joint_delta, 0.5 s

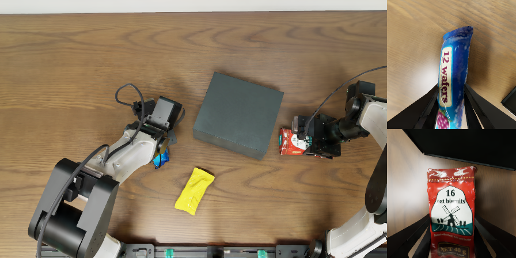R joints -14 107 61 -49 -24 -97, 299 -257 28, 2 41 -91, 99 -13 -4, 54. L joints -24 98 48 -23 -16 -42, 324 163 29, 38 15 -91, 36 -93 0, 37. Camera 32 31 899, 34 2 -94, 1 -100 -2

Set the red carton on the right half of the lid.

R514426629324499515493 L471451658287492470493
